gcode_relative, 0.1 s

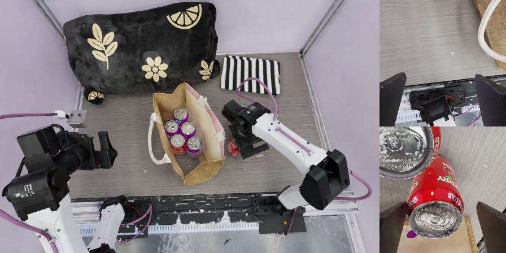R 230 -163 102, 2 -28 -96, -96 -28 6, 85. L 170 307 298, 62 -15 -77, -9 -99 12, 86. Camera -1 36 910, 37 0 -93, -4 -100 -2

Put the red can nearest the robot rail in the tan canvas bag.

T1 G91 G1 X-0.5 Y0.0 Z-2.8 A0.0 B0.0 C0.0 S82.1
T2 G91 G1 X0.0 Y0.0 Z0.0 A0.0 B0.0 C0.0 S85.6
